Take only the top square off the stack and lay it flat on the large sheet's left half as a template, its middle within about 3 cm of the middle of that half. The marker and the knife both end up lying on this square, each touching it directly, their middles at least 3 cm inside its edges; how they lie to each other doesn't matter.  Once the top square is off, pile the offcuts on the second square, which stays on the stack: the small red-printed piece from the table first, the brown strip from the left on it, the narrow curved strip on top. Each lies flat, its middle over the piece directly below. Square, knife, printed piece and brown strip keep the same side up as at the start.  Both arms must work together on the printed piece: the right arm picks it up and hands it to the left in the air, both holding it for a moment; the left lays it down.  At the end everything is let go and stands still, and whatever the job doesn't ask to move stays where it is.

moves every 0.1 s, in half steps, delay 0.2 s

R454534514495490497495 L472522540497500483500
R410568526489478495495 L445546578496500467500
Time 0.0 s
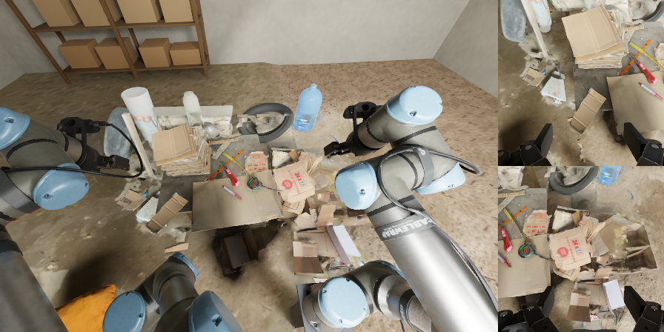C549 R576622362500589547600497505088 L391620350496588547600501506088

R374596538484470492490 L422562609493502455500
R376594537484470492495 L423562607495502455500
R375594536484470492490 L422560609495502455500
R373596535484470492495 L423562607495500455500
R373596535484470492490 L423560607493502455500
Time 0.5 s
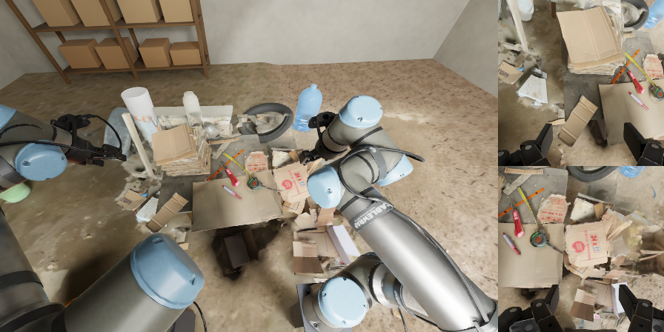C549 R550641370496593536596494527075 L375633373526586543595468506088

R375596536484470492495 L423562607493502455500
R375596536483470494490 L429560608495502455500
R375594536483470494494 L436560607494500457500
R373592535484470492489 L450558607495502460500
R375592536484470492494 L459560606494502462500
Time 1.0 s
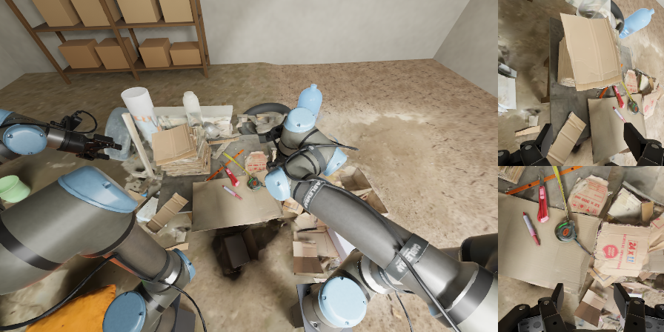C549 R525661378495597523588494547062 L360646394553576539580441507088

R375594536484470492490 L475558605495502464500
R376594537483470494495 L484556605495500464500
R380596534486472493492 L497554605496502467500
R384596534486474493500 L504556604496502467500
R400602528487476494494 L511556603497502470500
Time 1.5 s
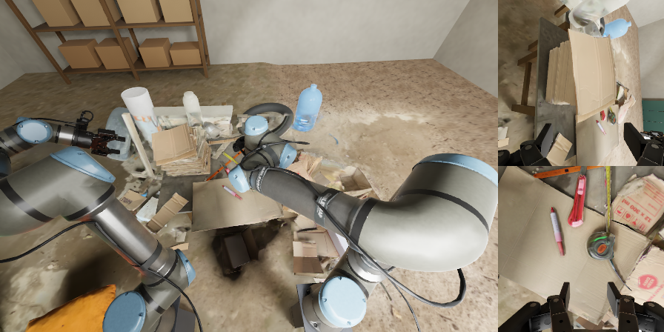C549 R497682386496599510574496567051 L354658418573559535560421510088

R410604526489478495500 L511556603497500470500
R429606519491482496500 L508536568498500481500
R439604517493486497500 L503518535498500490500
R464592510495492497500 L502502505
R480578504
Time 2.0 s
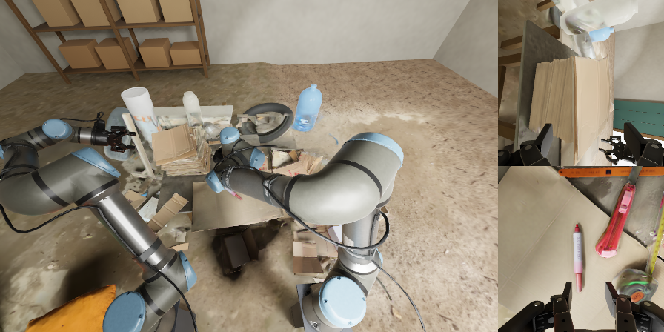C549 R479705391500600501563499578045 L356668436582546534545411511088

R494544499
R499522497
hold
hold
hold
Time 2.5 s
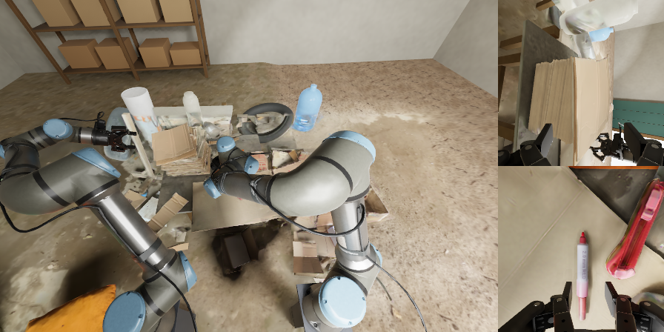C549 R476714392500600500562500579045 L356668436583545533544411511088

R489506499500500500495 L508512502505502485484
R478510499499500502495 L517524506511502468484
R480514500 L523536508516502457469
R488514501 L520536509518502458483
R497514501 L521536508517502459469
R500516500 L520534509518502458483
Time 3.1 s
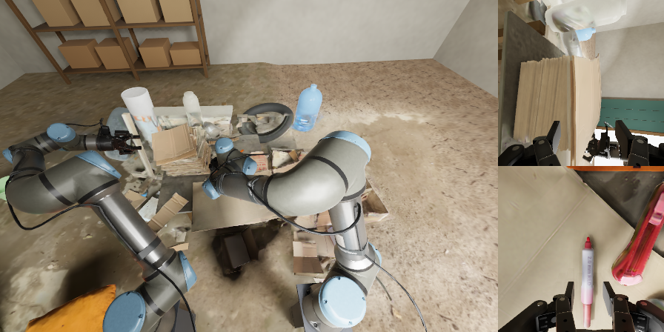C549 R474717392499600500562501579040 L360673438591523535523403504057

R500516500 L523530508513502464477
R500516500 L524524511511502472491
R500514500 L527516508505500485491
R501514498 L528510511503500493500
R500510500 L531504510
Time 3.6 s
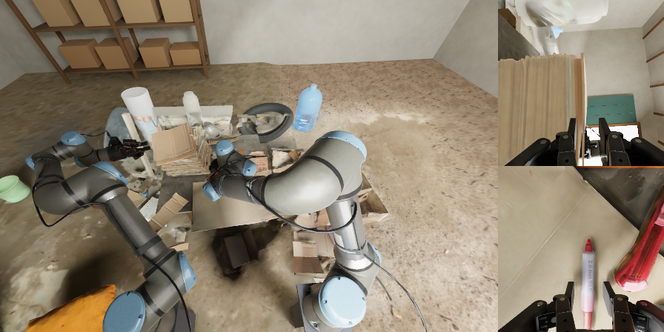C549 R474720392499600500562501579040 L366679440594496535498400494031

R500508500 L530500512
R500504500501500498460 L521500508500500500470
R500502500500500500460 L510498502502500501470
R500500500500502500462 L501496498502500501471
R500502500500502500480 L501498498502500501487
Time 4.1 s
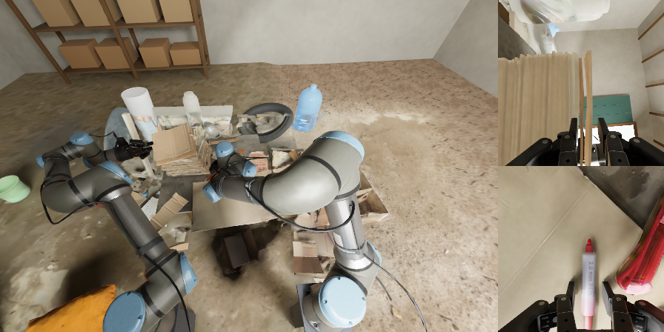C549 R473721392500600500562500579021 L370680442594495535497400494014

R502502501500500500485 L498496499500500500493
R502500501500500500485 L498496499500500500493
R500500500500500500485 L500496500500500500493
hold
hold
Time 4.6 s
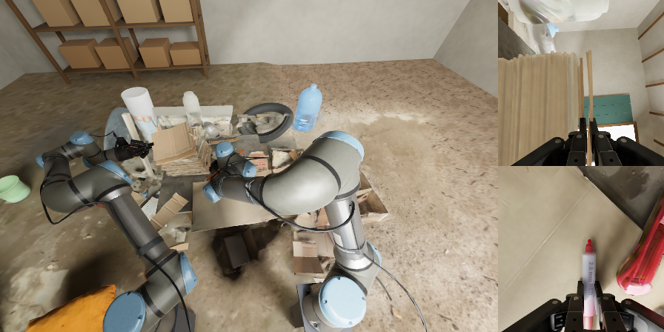C549 R473721392500600500562500578015 L370680442594495535497400494007

L500500500500500500514
L500500500500500500509
L496500498500500500509
L493500497
L495500497500500500483
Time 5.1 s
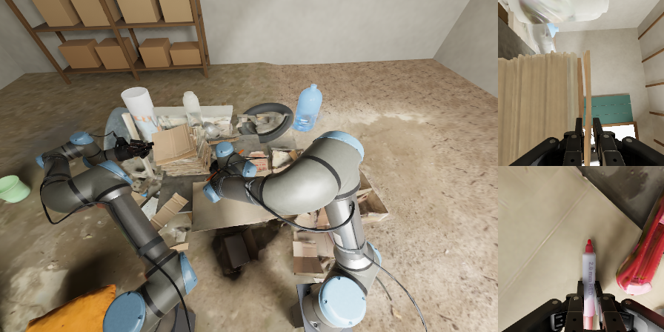C549 R473721392500600500562500578015 L370679441594495535497400494017

L496500500500500500484
L500502500500500500485
hold
L500504500
hold
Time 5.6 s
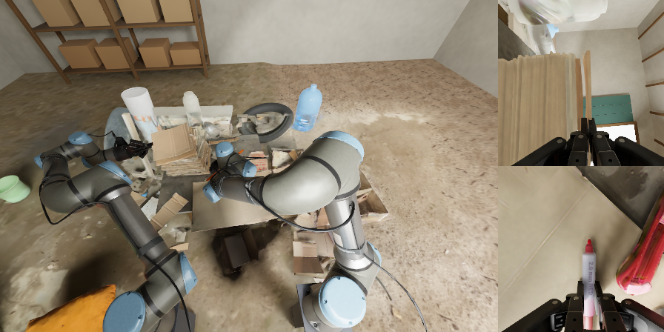C549 R473721392500600500562500578015 L369679441594495535497400493004

hold
L500504500
hold
hold
hold
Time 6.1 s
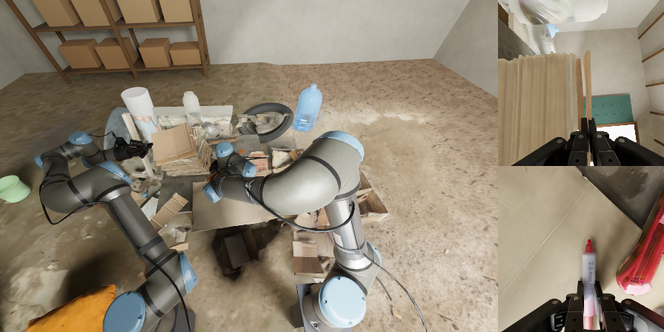C549 R473721392500600500562500578015 L369679441594495535497400493004

hold
R500472500 L498474495
R500444500 L496448489
R507420503 L502430477
R513418506502504501490 L511434468
R539426512502510501490 L538456434498496499496
R556432518502516501490 L560476407497494501496
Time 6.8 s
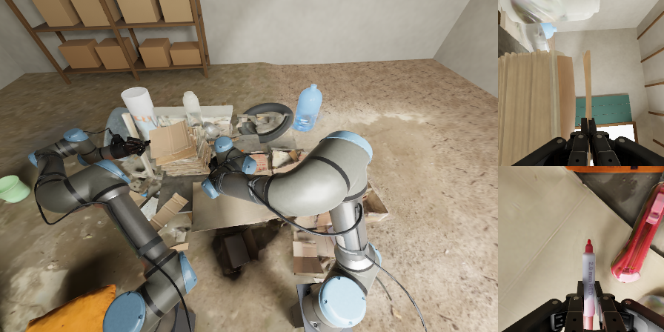C549 R475711391500600500562500578015 L370671438594495535497400494004

R585440522499522502490 L580490383496492503496
R595446523500524500490 L582490382498494504496
R605448525500526500490 L584492378496494503496
R603450525502526501490 L581494379497494501496
R577462519501520503490 L582494377496494503496
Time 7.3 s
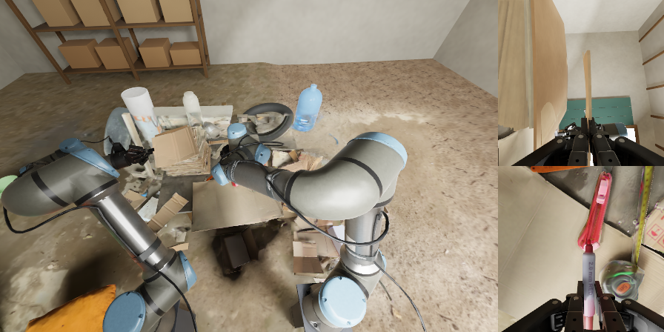C549 R492698396501600500574500567015 L386668414592497539498400496004

R546476511501512503490 L581494379497494501496
R515490505 L583500385496494503496
R507494503 L580510392496494505496
R502496501 L578528411494496508496
R500496500 L573540424493498510496
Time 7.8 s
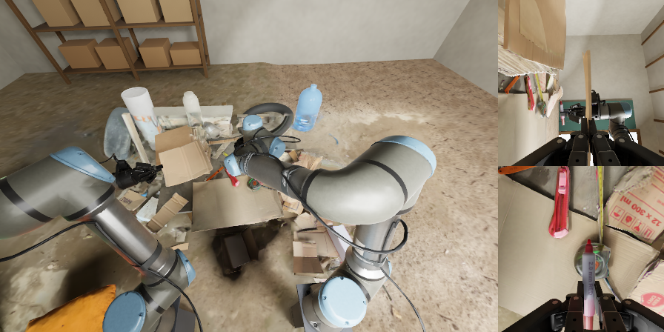C549 R503694398500600500580500560015 L406669385590500544501400500004

R500496500 L572560446493500514496
R500496500 L570570456492502516496
L568584468491502518496
L567588474491502518496
L567592476491502520496
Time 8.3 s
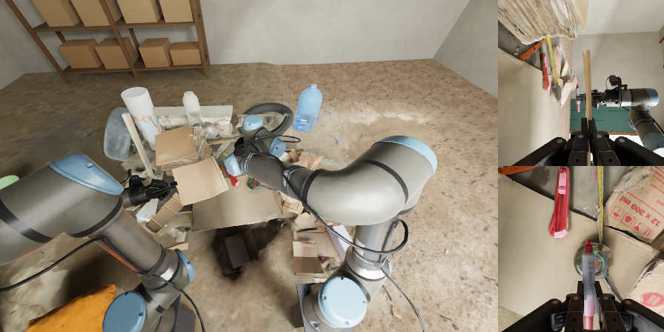C549 R503693398500600500580500560015 L421682374589512543510401505004

L566590478491504520496
L543558485494502513496
L519524493
hold
hold
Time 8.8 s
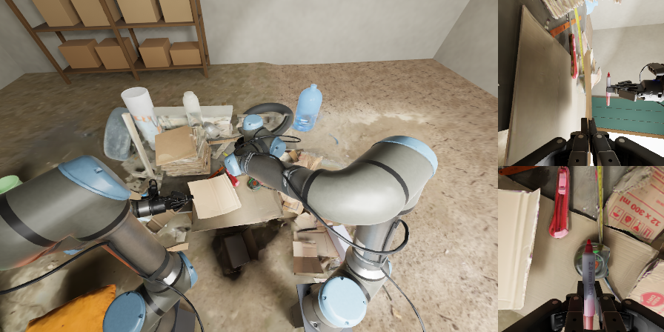C549 R503693398499600500580500560015 L432698370588524541522403510004

hold
hold
L499522502
L499546502499500502496
L500558500
L503550499
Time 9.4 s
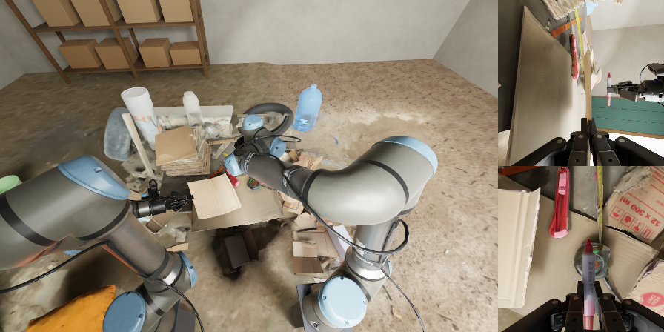C549 R503693398499600500580500560015 L432701371588525541522403510004

L501538498496500509514
L501534498492500516500
L501528498488500525508
L501528498485500526500
L499528497485500531504
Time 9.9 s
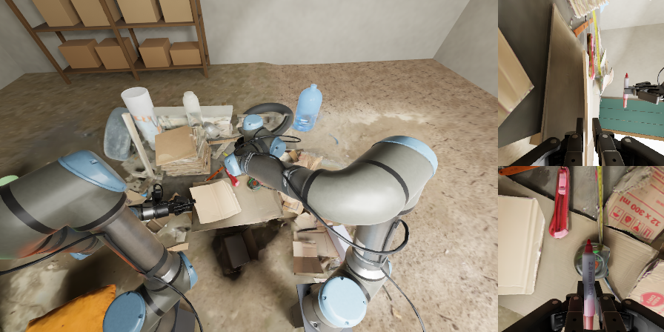C549 R503693398499600500580500560015 L432710371585534540531406514018

L499528497485500531507
L487520494491500520507
L478512490493500510500
L467504485
L467502485
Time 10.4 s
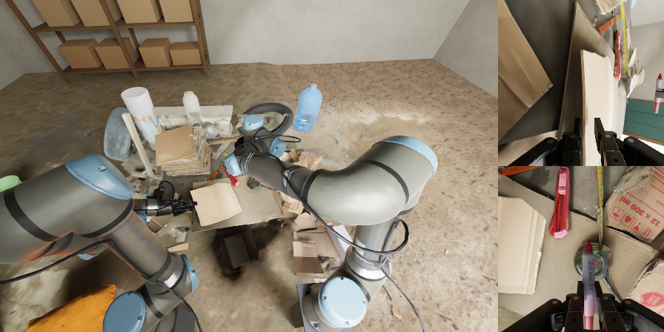C549 R503693398499600500580500560015 L429716369577553536547415522020

L459488483
L456474481
L447450477
L443436475
L459452483
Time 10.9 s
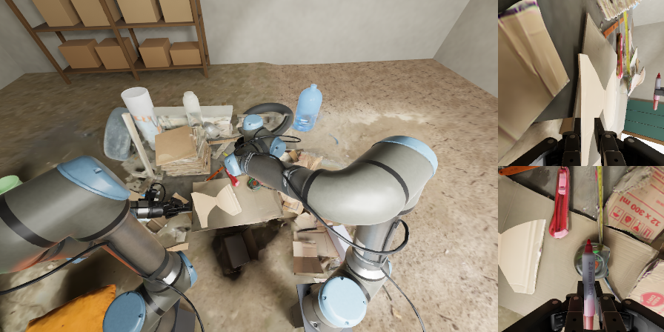C549 R503693398499600500580500560015 L421712365577553535548415523020

L481480493
hold
hold
hold
hold
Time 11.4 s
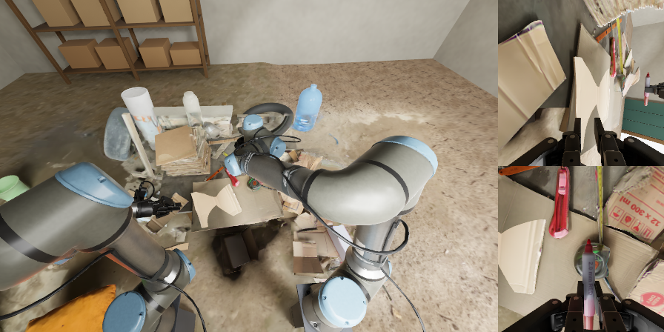C549 R503693398499600500580500560015 L416706363577553536548415522020

R460510481500504500490 L475460497
R420518464500510500490 L451420497
R385526448498512499490 L436390499505510504500
R386528446499512497490 L449394500507518508500
R386528446499512497490 L466396502511532514493
R385528448500512500490 L477398502512538517493
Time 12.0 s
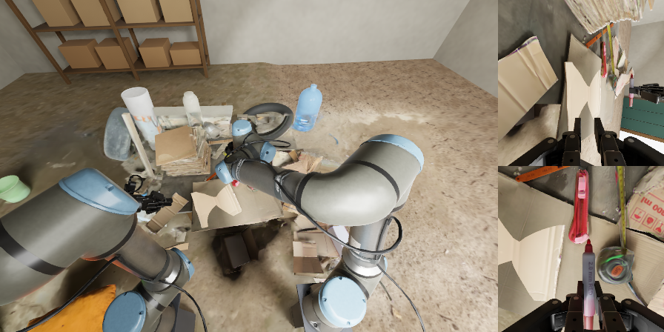C549 R487697391500600500584500555015 L407690363578554533550416518020

R386528451500512500490 L488400503515550520488
R385528448500512500490 L491402505517554521494
R391528451500512500490 L496402505518556524489
R395532455500510500490 L496404505518556524494
R409540464500506500490 L496428503514542518493
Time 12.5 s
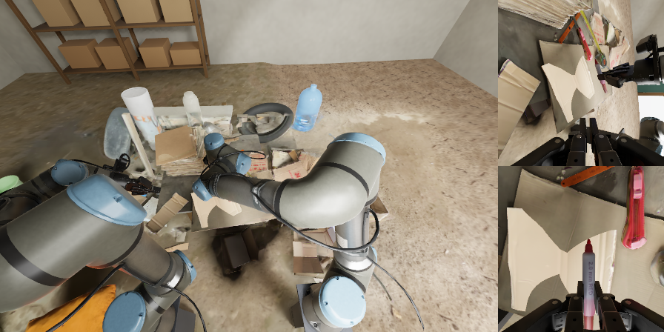C549 R460703378500600500589500546015 L404666363576564508565425484005

R421546471500506500490 L498452504510528511500
R441556485 L499482502503510504500
R449560491 L499492502
R468554498
R479542497
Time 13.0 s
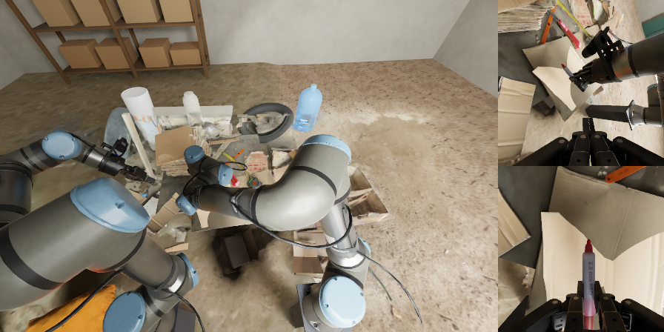C549 R446713374500600500591500542015 L403658364572569499566431470000

R492530498
R495528497
R499520497501498498527
R499512497501498498527
R498504499501500498527
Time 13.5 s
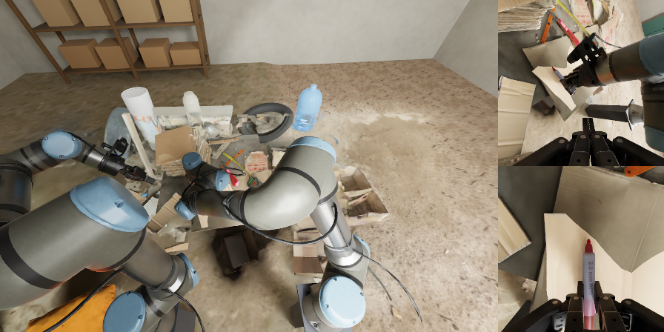C549 R443719374500600500591500543015 L403658364572569499566431470000

R500504500498500499515
hold
hold
hold
R500468500
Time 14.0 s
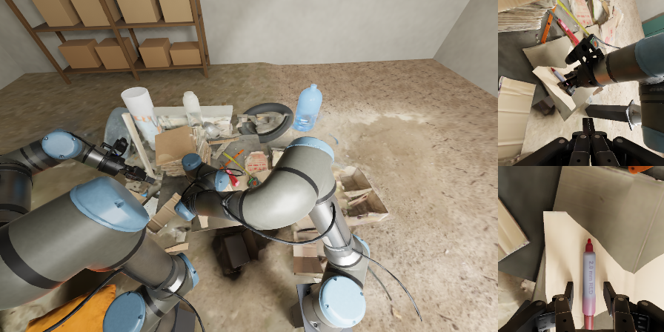C549 R443720373500600500590500543042 L403658364572569499566431470000

R500436500
R506416512
R511422523
R534450554502498501500
R550468577502496501500
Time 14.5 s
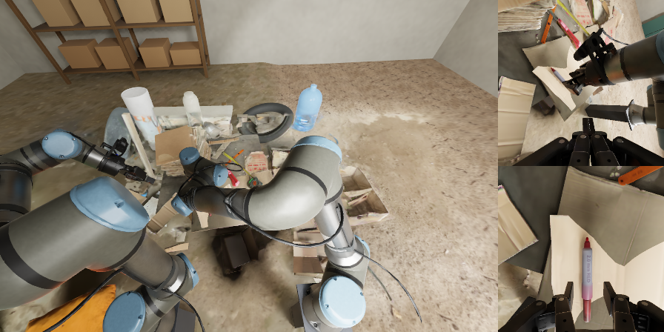C549 R445708376501600500590500543042 L403658364572569499566431470000

R568488601500494500500
R569494606500494500500
R572500609500494500506
R570500608500494500506
R571502607500494500507
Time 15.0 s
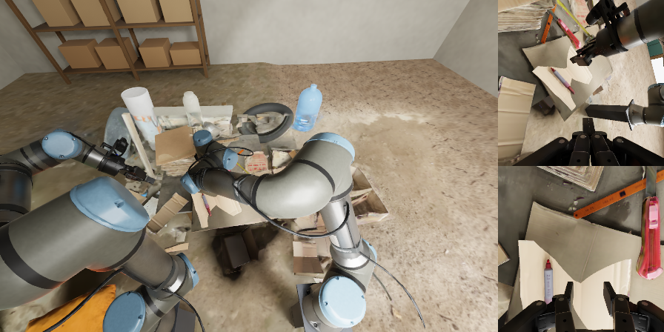C549 R457705396500600500589500546042 L403658364572569499566431470000

R570504604500494500500
R556518584
R541530564498496499500
R521550530
R510560516
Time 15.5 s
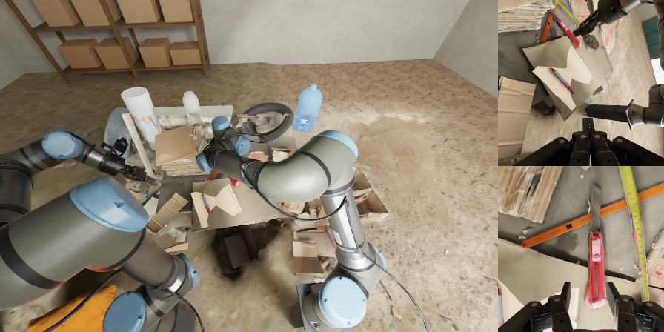C549 R471708417501600500587499550049 L403658364572569499566431470000

R502544501
R503522499
hold
hold
hold
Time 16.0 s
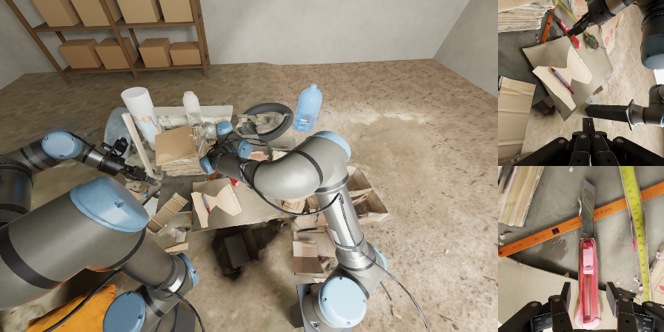C549 R472715418501600500586499550049 L403658364572569499566431470000

hold
R500506500
R498514499501498503500
R497520501
R500524500
R500522500
R501520498
R501520498
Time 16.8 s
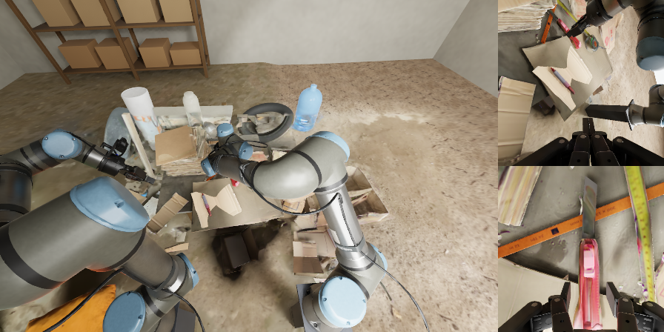C549 R472718418499600500586500551049 L403658364572569499566431470000

R500520500
R500514500498498499460
R500508500498498499460
R501502498501500498460
R500502500501500498470
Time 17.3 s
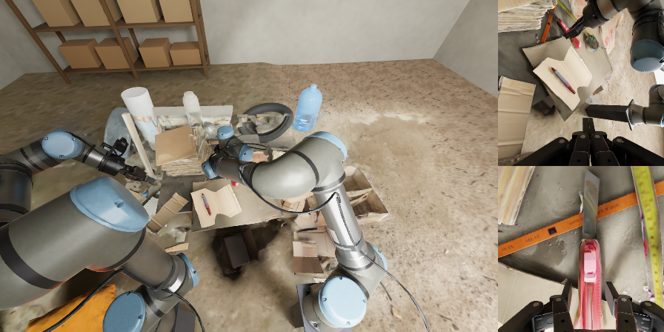C549 R472721418500600500586501552031 L403658364572569499566431470000

R500502500500500500470
R500502500498500499470
hold
hold
R500472500
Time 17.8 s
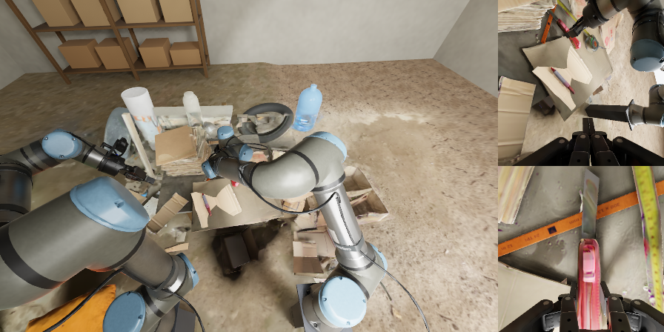C549 R472721418500600500586500551031 L403658364572569499566431470000

R501442498
R498424486
R493426472
R487454434
R485474405
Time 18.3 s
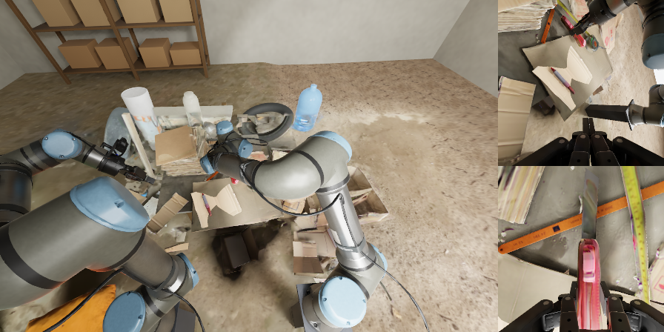C549 R472711415500600500586500551031 L403658364572569499566431470000

R484490380502502501490
R482488379
R481490376502504501490
R480490378
R485502396
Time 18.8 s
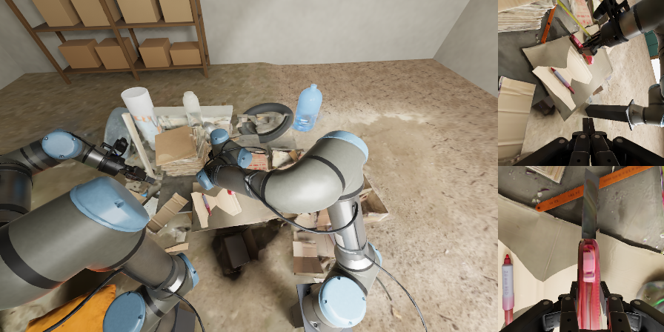C549 R468708389500600500587500550031 L403658364572569499566431470000

R488512417
R494534453
R496546476
R498546495
R499540497
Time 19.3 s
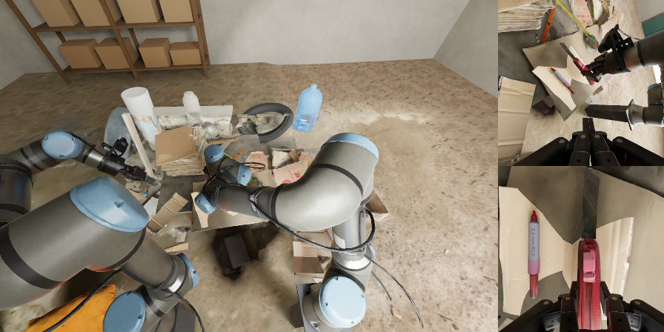C549 R466713375500600501587500549031 L403658364572569499566431470000

R498528499
R500526500
R501514498500502500524
R501506498500502500524
R501500498500500500524
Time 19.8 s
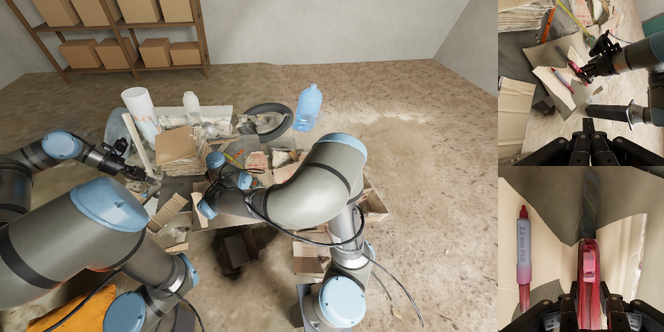C549 R466720375500600501587500549031 L403658364572569499566431470000

R498498499500500500514
hold
hold
hold
hold
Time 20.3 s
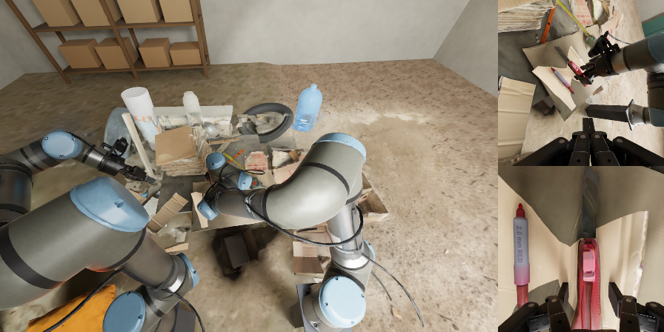C549 R466720375500600500587500549054 L403658364572569499566431470000

R500458500 L502498501
R500418500
R510398516499504502500 L547500542504512506500
R521410530498506504500 L590504580506522510500
R552444567497518505500 L627506611509530513500
R574466592498526508500 L623506609510530511500
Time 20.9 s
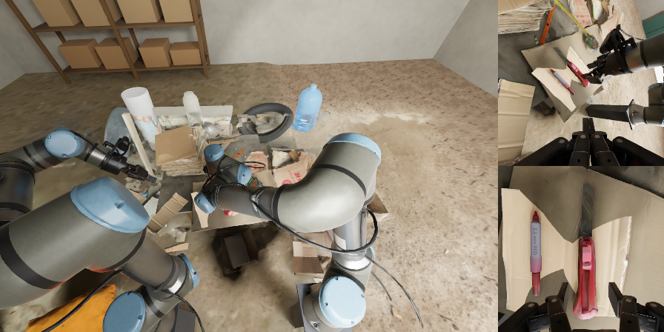C549 R468706377500600500588500547054 L410658370570571496566434464000

R597494619498534508500 L624506612510530511500
R602502626498536510500 L624506612510530511500
R606508632498538510500 L625508610509528513500
R606506632498538510500 L623506609509530513500
R604506631498538510505 L623510609507530512500
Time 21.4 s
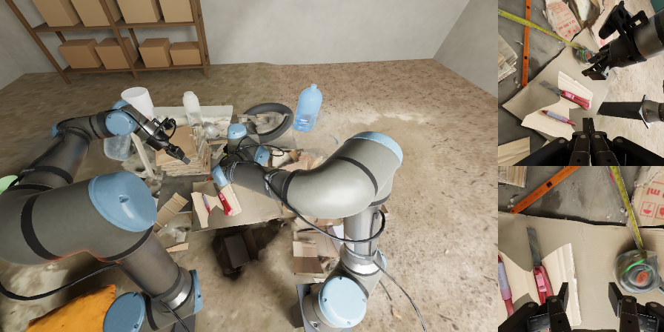C549 R490701404492600500597508522054 L441659398560579486560444443000

R606506632498538510505 L621514610508530511500
R599516622498534508505 L616532601508528511500
R592524610497528505500 L609546596508526511500
R574540586497520505500 L600570587507524512500
R563550572498514504500 L593584584508524511500
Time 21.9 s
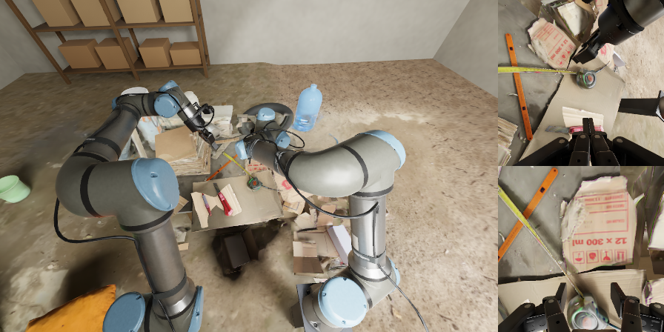C549 R510703430486599501599514498059 L465664419550584480551453428000

R548566554499506502500 L586602576506524510500
R541570548 L583610572506522510500
R525552527 L577614565505520509500
R514526513 L573614561506518507500
R504506502 L556608544505514504500
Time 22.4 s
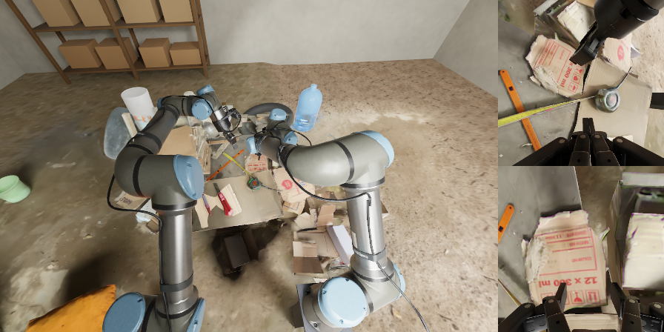C549 R520716442484599501598516493059 L486688438538589476540461417000

R502504501 L543606531503508504500
R502504501 L528602515
L525602512
R503504499 L514564504
L506530501
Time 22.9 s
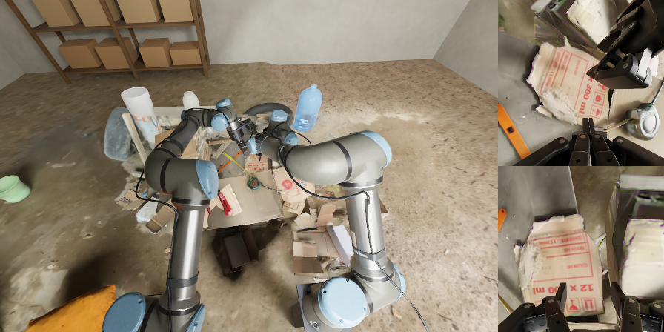C549 R521716443484599501598516493059 L495711444535591476537463415000

hold
hold
hold
R498510495
R495518491
R494522488
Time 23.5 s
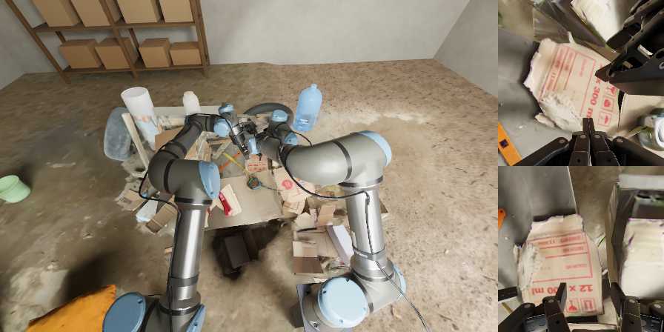C549 R521717442484599501598516493059 L495713444535590476537463415000

R492520489
R494518493
R497516496
R498514499
R498514499
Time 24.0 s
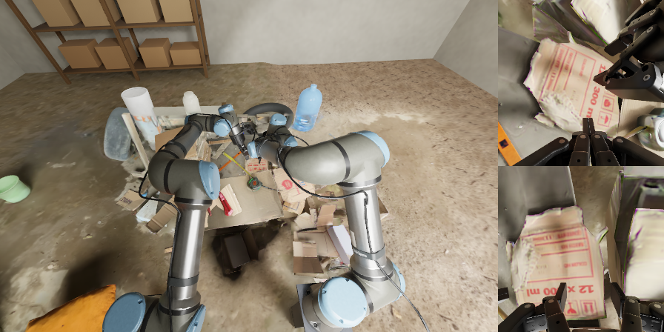C549 R520721441484599501598516493059 L495713444535590476537463415000

R498510499
R498504499
hold
hold
R494502499501500507500 L498510499
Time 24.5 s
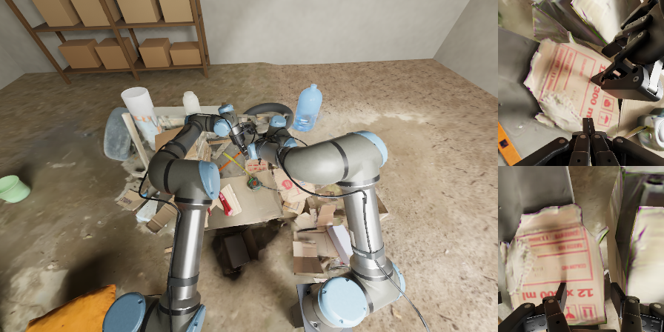C549 R520723441484599501598516493059 L495713444535590476537463415000

R491504500501500516500 L496520498
R491508500501500525500 L493526497
R493508501501500527500 L492528498
R494508499501500527500 L493530497
R493506501502500528500 L492530498
R496506500501500516500 L495524496
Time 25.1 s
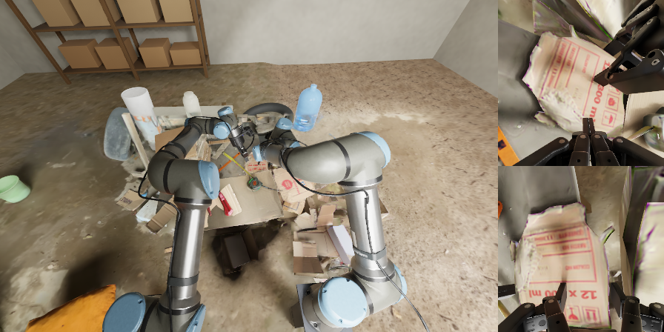C549 R518724441468595502594532493059 L494717443535590476537463415000

R498502499501500507500 L496514498
R500500500 L501506498
L500504500
L500504500
hold
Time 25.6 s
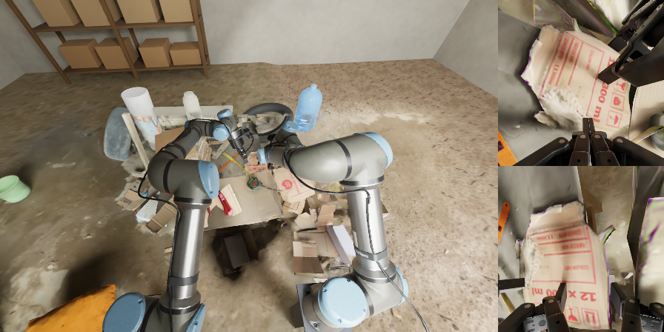C549 R517725441461592503592539493059 L493720443535590476537463415000

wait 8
L500508500
L500510500
L500508500
hold
hold
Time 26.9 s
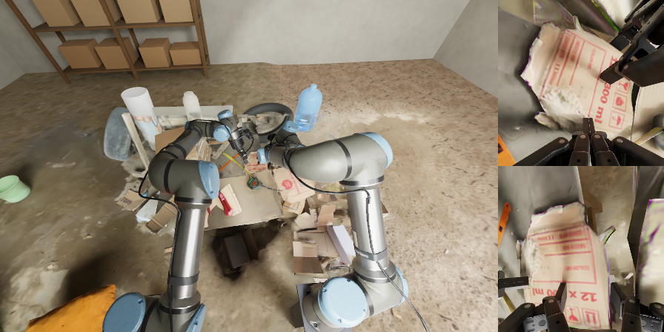C549 R517725441461592503592539493059 L493721443535590476537463415000

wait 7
R500490500502500510500
R498480499501500521500
R498474499502500528500
R498474499502500528500
R501474498502500534495
R503472499503500541495
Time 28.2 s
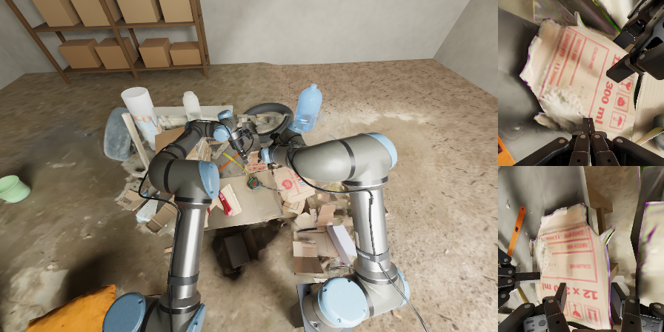C549 R517720441449586504586551493060 L493721443535590476537463415000

R508476497501500540483 L501500498
R511480496503500537487
R514486498501500527474 L501500498
R512492497501500521485
R512496499500500513471 L501500498
